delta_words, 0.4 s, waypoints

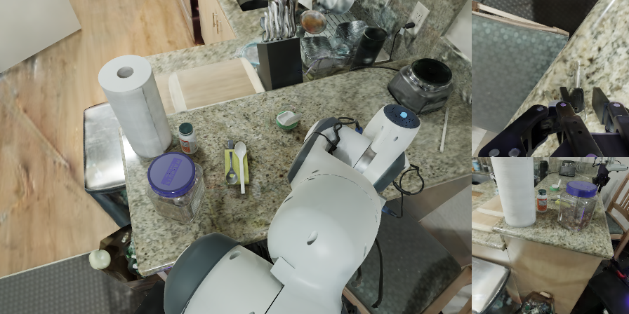R 308 781 373, -1 100 -1, -79 0 61, 30. Camera 804, 0 84 54, 100 0 0

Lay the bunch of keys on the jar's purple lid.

R right 4 down 12 away 5 tipaway 1 tipright 1 close 1
